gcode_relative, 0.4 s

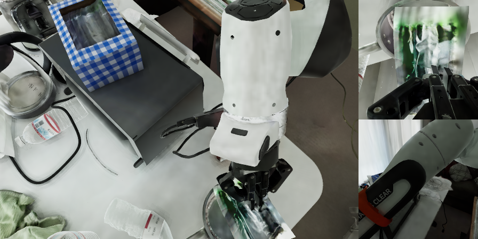R 547 692 149, 22 52 -83, -92 40 1, 11. Camera 685 651 610, -26 -36 -89, -79 62 -2

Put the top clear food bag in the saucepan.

G91 G1 X-1.5 Y-3.7 Z-29.4 A0.0 B0.0 C0.0 S0.2
